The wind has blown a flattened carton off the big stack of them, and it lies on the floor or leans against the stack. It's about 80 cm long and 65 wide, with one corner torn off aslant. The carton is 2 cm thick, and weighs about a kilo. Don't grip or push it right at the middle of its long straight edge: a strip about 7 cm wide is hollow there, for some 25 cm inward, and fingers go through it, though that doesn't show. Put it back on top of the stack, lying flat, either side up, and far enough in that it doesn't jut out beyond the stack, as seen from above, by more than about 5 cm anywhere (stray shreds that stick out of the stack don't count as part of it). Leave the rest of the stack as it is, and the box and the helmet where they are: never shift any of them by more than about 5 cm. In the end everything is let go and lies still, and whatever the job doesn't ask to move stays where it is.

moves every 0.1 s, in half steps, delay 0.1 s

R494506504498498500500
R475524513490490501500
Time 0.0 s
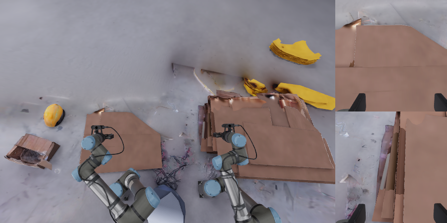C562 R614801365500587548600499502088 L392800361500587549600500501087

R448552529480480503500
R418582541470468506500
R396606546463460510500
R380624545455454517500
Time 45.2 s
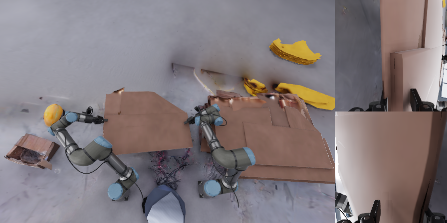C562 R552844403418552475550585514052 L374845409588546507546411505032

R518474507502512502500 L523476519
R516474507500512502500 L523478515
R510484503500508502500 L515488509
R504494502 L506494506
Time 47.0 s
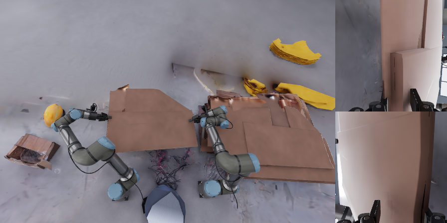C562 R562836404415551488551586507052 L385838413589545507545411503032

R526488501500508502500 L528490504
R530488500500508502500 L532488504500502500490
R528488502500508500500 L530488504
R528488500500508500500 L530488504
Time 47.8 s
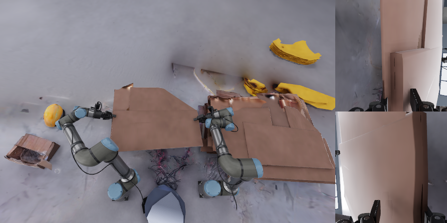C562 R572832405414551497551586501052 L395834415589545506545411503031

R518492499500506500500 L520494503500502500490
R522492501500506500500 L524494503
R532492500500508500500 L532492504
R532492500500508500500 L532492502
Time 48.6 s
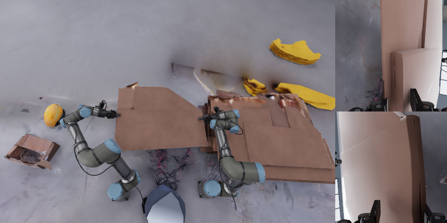C562 R582829405414550505550586497052 L405831416589545505545411502032

R528496500500506500500 L528496502
R530498500500506500500 L530498502
R532498500500508500500 L532500502
R532498498500506500500 L532500502
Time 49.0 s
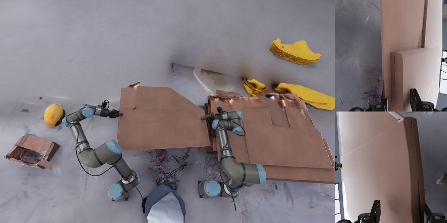C562 R588828405414550509550586494052 L411830417589545504545411502031

R532498498500506500500 L532500502
R532500498500506500500 L532500502
R532498500500508500500 L532498502500502500490
R530498500500506500500 L530500502
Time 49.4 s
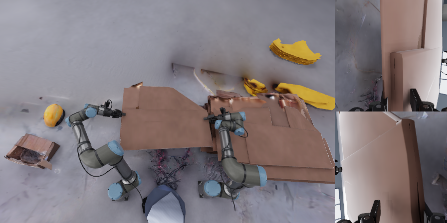C562 R595828405415550513550586492052 L417830417589545504545411502031

R532500498500506500500 L532500500
R532500498500506500500 L532502500
R532500498500506500500 L532500500
R532500496500506500500 L532500500
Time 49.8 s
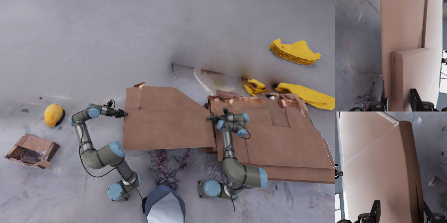C562 R600828405415550516549586490052 L422830417589545503545411502031

R532500496 L532500500
R534498496500506500500 L534500498
R532498498 L532500500500502500490
R528500498500506500500 L528500498
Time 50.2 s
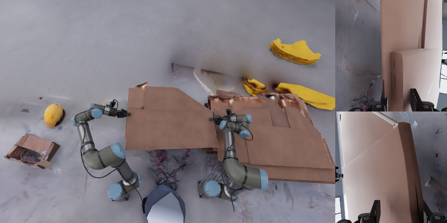C562 R606828404416550519549586488052 L429830417589545503545411502031

R528500496500504500500 L528502498
R530502496500506500500 L530502498
R534500494500506500500 L532500498
R532500496 L532500496
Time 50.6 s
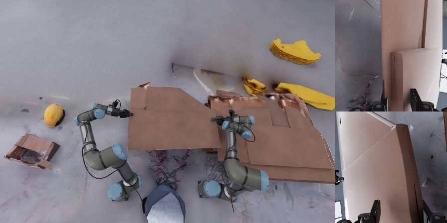C562 R612828403416550522548586487052 L434830417589545502545411502031

R532500494500506500500 L532502496
R532500496 L532500496
R532502494500506500500 L532500498
R530500494 L530500498500502500490
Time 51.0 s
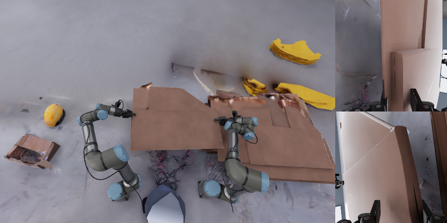C562 R618827402417550525548587485052 L440830417589545502545411502031

R530502494500506500500 L530502496
R530500494 L530500496
R532502494500506500500 L532502494
R532500494 L532500496
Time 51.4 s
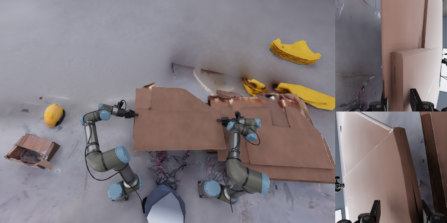C562 R623827401418550527548587484052 L445830416589545502545411501031

R534502494500506500500 L532502494
R534502494 L532500496
R532502494500506500500 L532500494
R530502494 L530500496
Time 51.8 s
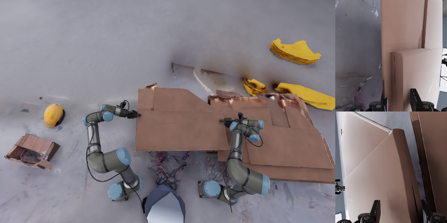C562 R628827400419550530547587483052 L451830415589545502545411501031

R530502492500506500500 L530500494
R532502492 L532500494500502500490
R534502492498506500500 L532500494
R532500492 L532502494
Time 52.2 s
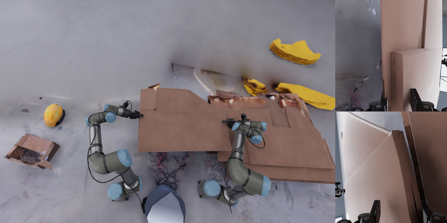C562 R634828399420550532546587482052 L456830414589545501545411501031

R532502492500504500500 L532502494
R532500492500504500500 L532500494
R532502492 L532500494
R532500494500504500500 L532500494
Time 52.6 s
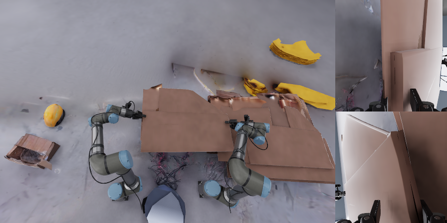C562 R640827397420550534546587480052 L462830413589545501545411501031

R532502494500504500500 L532502494
R532502492 L532500494
R532502492500504500500 L532502492500502500490
R532502492500504500500 L532500492
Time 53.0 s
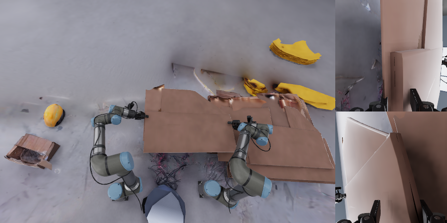C562 R646827396421550536545587479052 L468831412589545501545411501031

R532502492500506500500 L532502492
R532502492 L532500494
R534502492500504500500 L532500494
R530502492 L530500494
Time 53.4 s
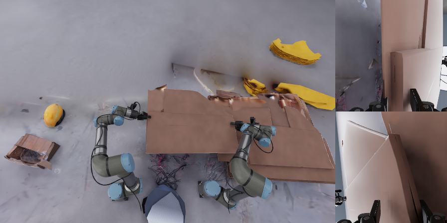C562 R651827394422550539545587478052 L473831411589545500545411501031

R530502492498504500500 L530502494
R530502492 L530500494
R532502492500504500500 L532500492
R532502492500504500500 L532500492
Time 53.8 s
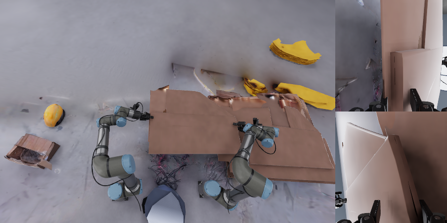C562 R657827393423550540544587477052 L479831410589545500545411501031

R532502492 L532502492500502500490
R532500492500504500500 L532500494
R532502490 L532502492
R530502492500504500500 L530502494
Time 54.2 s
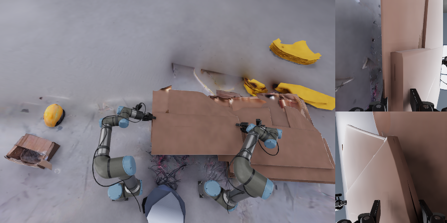C562 R663827391424550542544587476052 L484831409589545499545411500031

R530502492 L530502492
R530502492498504500500 L530500494
R532502492 L532500494
R532502492500504500500 L532502494
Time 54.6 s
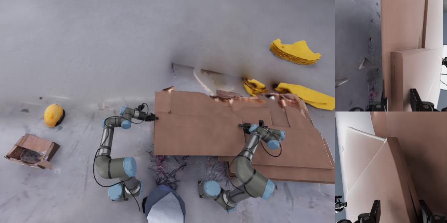C562 R668827389425550543543587475052 L490831408589545499545411500031

R532502492 L532502492
R532502492500504500500 L532502492
R532502492 L532500492
R532502492498504500500 L532500494502502500490
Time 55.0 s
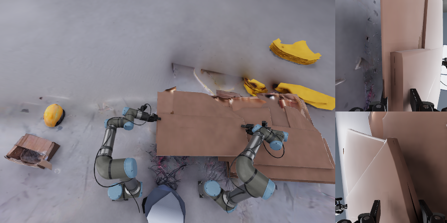C562 R674827388426550545543587474052 L496831407589545499545411500031

R532502492500504500500 L532502494
R534502492 L532502494
R532502492500504500500 L532504494
R532502492 L532504494
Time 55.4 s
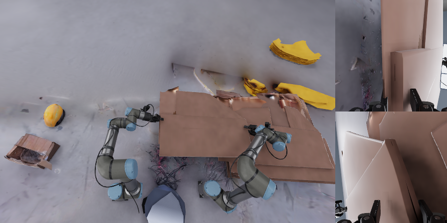C562 R680827386427550547542587473052 L501830406589546499545411499031

R532502492498504500500 L532504494
R534502492 L532504494
R532502492500504500500 L532504494
R528502492 L528506496
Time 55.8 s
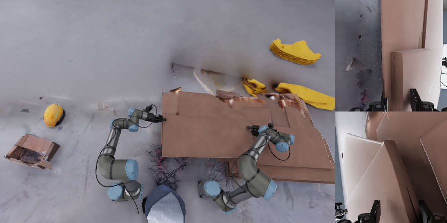C562 R686827385428550548542586472052 L507830405589545499545411499031

R528502494 L528506496
R530502494498502502500 L530506496
R534504492498504500500 L532504494498502500490
R532504492 L532506494
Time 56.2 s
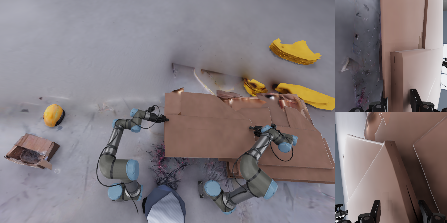C562 R691827384429550549541587471052 L512831404589545499545411499031

R532504492500504500500 L532504494
R532502492 L532504496
R532502492 L532506494
R532502494500502500500 L530506496
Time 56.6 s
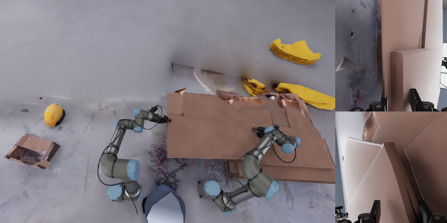C562 R697828382430550551540587470052 L518831403589545498545411499031

R532504492 L530506494
R532504492500504500500 L530506494
R532502492 L532506496
R532504492500504500500 L532508496
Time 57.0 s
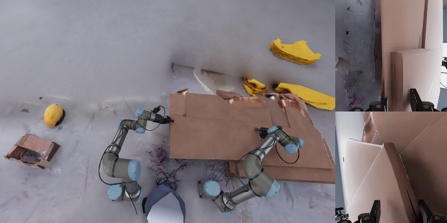C562 R703828381431550552540587470052 L524831402589545498545411499031

R532502492 L532506496
R532504492498504500500 L532506494
R532502492 L532506496500502500490
R530504492 L530506496
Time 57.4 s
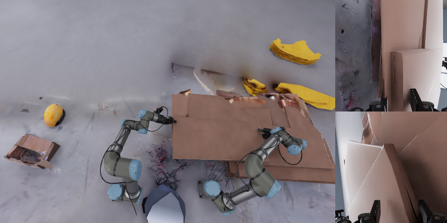C562 R708828380432550554540587469052 L529832401589545498545411499031

R530504492500502500500 L530506496
R532504492 L530504494
R534504492 L532506496
R534504492500502500500 L532506496
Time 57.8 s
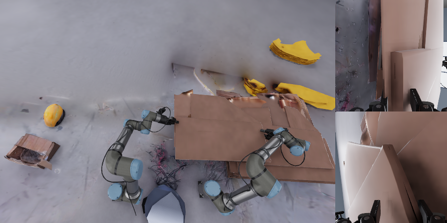C562 R715828378433550555539587469052 L536832400589545497545411499031

R532504490 L532508496
R532504490500504500500 L532506496
R532502492 L532506496
R532504492498504500500 L530506496
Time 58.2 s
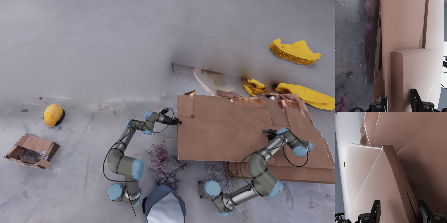C562 R720828377434550556539586468052 L541833399589545497545411499031

R530504492 L530506494500502500490
R532504492 L530508496
R532504492500502500500 L532508496
R532504492 L532508496
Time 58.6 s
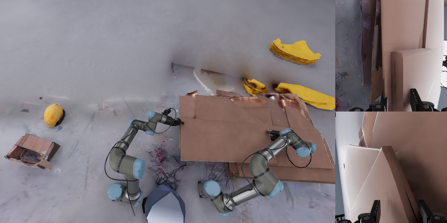C562 R725828375435551557538586467052 L546834398589545496545411499031

R532504490 L532506494
R532504492500502500500 L532506494
R532504490 L532508494
R530504492 L530508496
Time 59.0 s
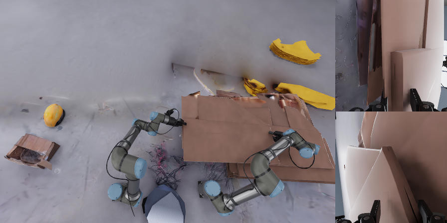C562 R731828374436551558538586467052 L552834397589545496545411499031

R520502495 L518506499
R518504495500502500500 L516506499502500498490
R518504495 L518506499
R524504495 L524506497
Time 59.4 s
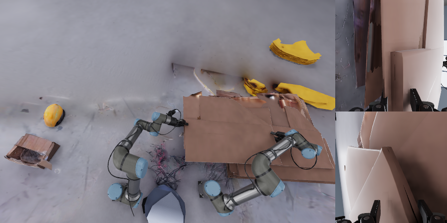C562 R735828373436551558538586467052 L556835396590544497544410498031

R520504495 L520506497
R518504495498502500500 L518504497
R516504495 L516504497
R516504495 L516504499
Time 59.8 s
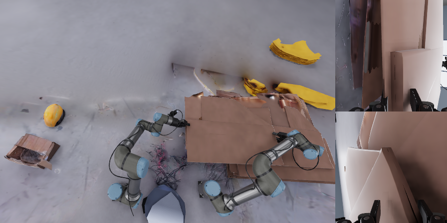C562 R739829372437551559538586466052 L559835395590544497544410498031

R514504495 L514506499
R512504495 L512506499
R510504497 L512506499
R510504497 L510504499
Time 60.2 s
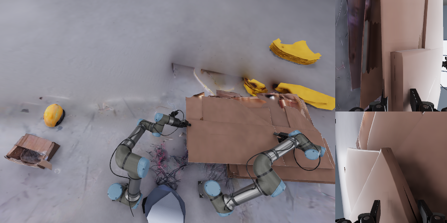C562 R741829371437551559538586466052 L562835395590544497544410498031

R510504497 L510504499
R508504496 L508504500
R508504498500502500500 L508504500
R506502498 L506504500
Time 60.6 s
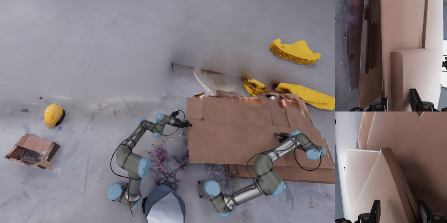C562 R743829371437551559538586466052 L563836394590544497544410498031

R506502498 L506504502
R506500498 L506504502
R506502498 L506504502
R506504498 L506506500
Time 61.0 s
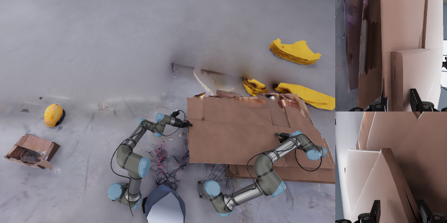C562 R744829371438551560537586466052 L564836394590544497544410498031

R506502498 L506504500
R506504498 L506504500
R506504498 L506504502
R506504498 L506506502
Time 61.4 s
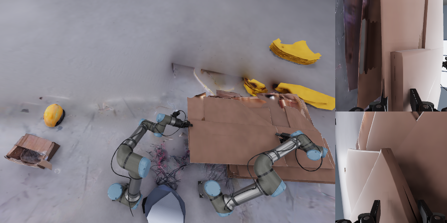C562 R745829370438551560537586466052 L565836394590544497544410498031

R506504498 L506504502
R504504498 L506504500
R504502498 L504504500
L502504502
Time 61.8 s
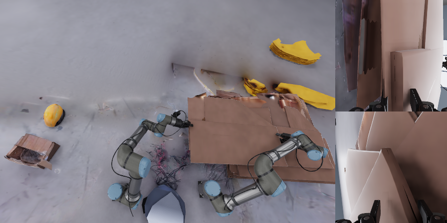C562 R746829370438551560537586466052 L566836394590544497544410498031

L500504502
R500504500 L500504502
R500504500
R500504500
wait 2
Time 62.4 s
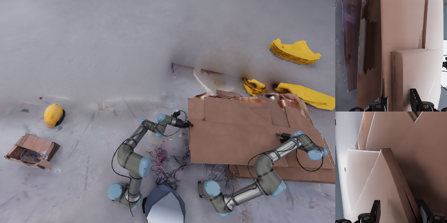C562 R746829370438551560537586466052 L566836394590544497544410498031

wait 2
R502512504 L502506504
R504522508 L504512508500502502490
R507528512 L507514512
R507526510500500502500 L507514510
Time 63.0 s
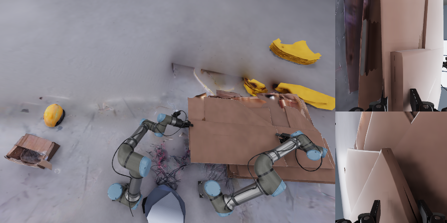C562 R746832371438551560537586465052 L567838395589545496545411498031

R507526510 L506514508
R516516505 L504508504500500502490
R526504503 L504500502500500504490
R524498501
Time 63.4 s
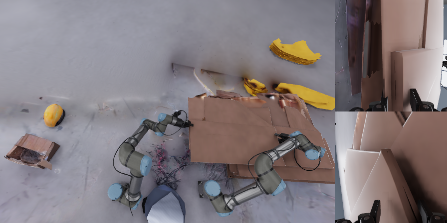C562 R748836372437550559537586465052 L568840396589546496546411498031

R524498499500504500500 L502494500500500504490
R526496499500508500500 L500496498
R524496499500508500500 L500494498
R516484497502510500500 L500496498
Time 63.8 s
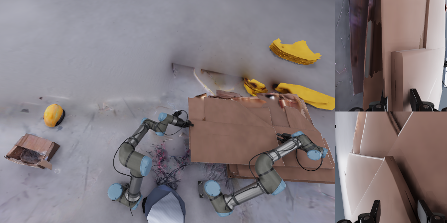C562 R753836372439550561535586464052 L568841396588548496548412498031

R510476495500512500500 L500498500500500500470
R510466493500516500500 L500498500500500502470
R510464495500516500500 L500498500500500502470
R506472496502512500500
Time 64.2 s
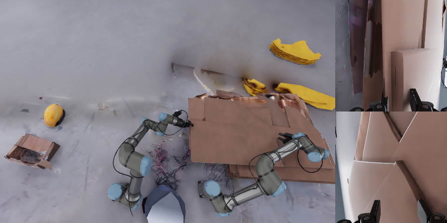C562 R755832372444550566532586461052 L568840396588548496548412498030

R500472496500508500500
R496470494500506498500
R494464494
R494464494502506500500
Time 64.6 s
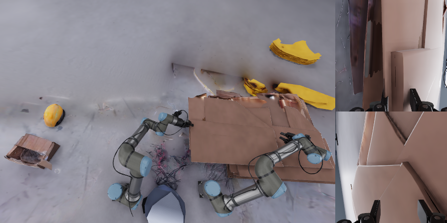C562 R755827371447550569530586460052 L568840396587548496548412498031

R494464496500506500500
R494462496500508500500
R494464494
R494470496502504500500
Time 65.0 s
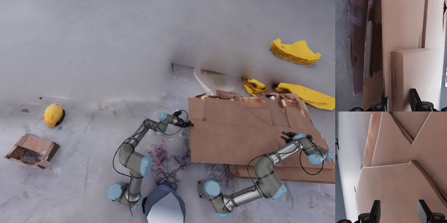C562 R754821371450550571529586459052 L568840396587548496548413498031

R490470495 L504502500
R486470495 L508502500
R482468493500502498500 L514502499
R482470493 L514502499
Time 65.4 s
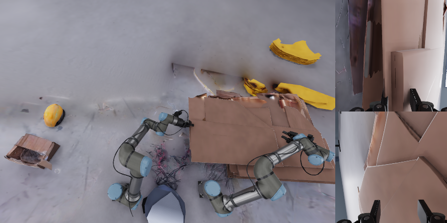C562 R752816370451550572528587459052 L569840396587549496548413498031

R480468495 L514502499
R482470495500502500500 L512502499
R482472495 L512502499
R484474495 L512502499
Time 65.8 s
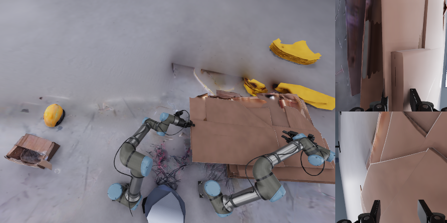C562 R748811369452550572527587458052 L571840396587549496548413498031

R488482497 L508502500
R486484497 L510502499
R486486495 L510502499
R482484495 L512502499
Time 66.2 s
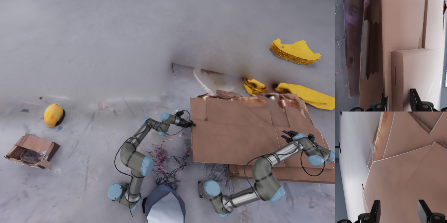C562 R746809369452550572528587458052 L573840396587549496548413498031

R484486495 L510502499
R486486497 L510502499
R488486497 L508502500
R488488497 L508502500
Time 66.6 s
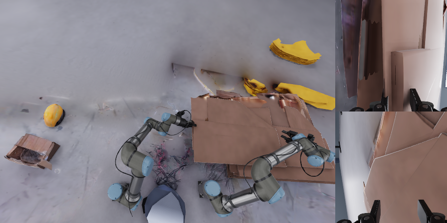C562 R743806368452550572528587458052 L575840396587549496549413498030

R488490497 L506502500
R490490497 L506502500
R492490498 L506502500
R492490498 L506502500
